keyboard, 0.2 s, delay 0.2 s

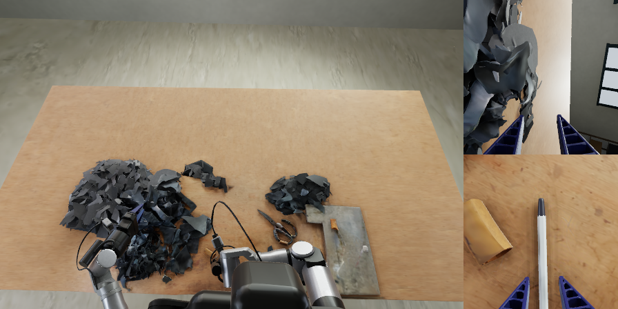R -42 1310 190, -15 94 31, 90 0 44, 29. L -405 1148 371, 20 41 89, 9 -91 40, 33. Camera 1333, 0 87 49, 100 0 0

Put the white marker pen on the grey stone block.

R> f1 x9
